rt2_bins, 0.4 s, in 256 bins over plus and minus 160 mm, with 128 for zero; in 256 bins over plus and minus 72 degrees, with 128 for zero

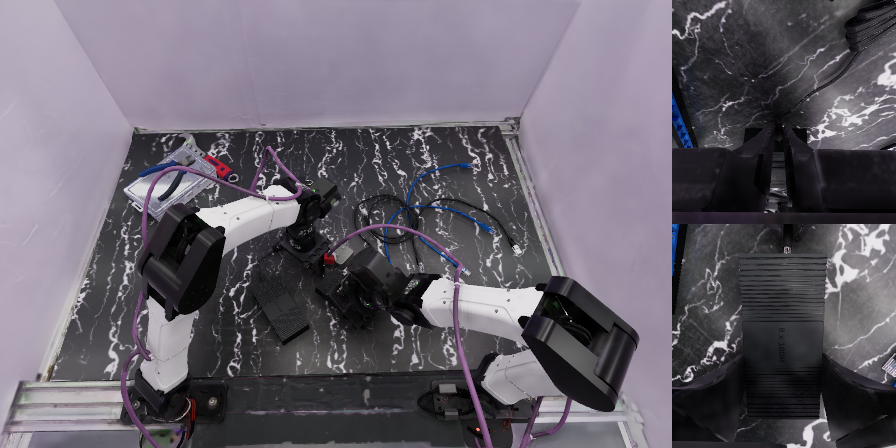R 201 -57 21, 40 47 -78, 76 -65 0, 65. L 278 27 23, -1 1 -100, 75 -66 -1, 7. Camera -117 -14 843, 53 -1 -84, -2 -100 0

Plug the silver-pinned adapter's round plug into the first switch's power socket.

0 133 135 133 132 125 128 137 114 113 131 122 133 126 255
